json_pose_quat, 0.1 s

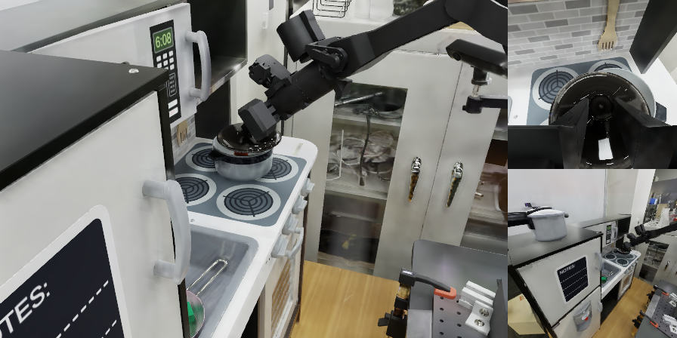R 515 -200 121, 75 -12 -65, -17 -99 -1, 23. Camera 237 537 477, 30 -81 -50, -94 -35 0
{"arm": {"position": [0.515, -0.200, 0.121], "rotation": [0.030, 0.904, -0.079, 0.419], "gripper": 0.023}}

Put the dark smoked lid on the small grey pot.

{"arm": {"position": [0.530, -0.221, 0.137], "rotation": [0.030, 0.903, -0.077, 0.421], "gripper": 0.000}}
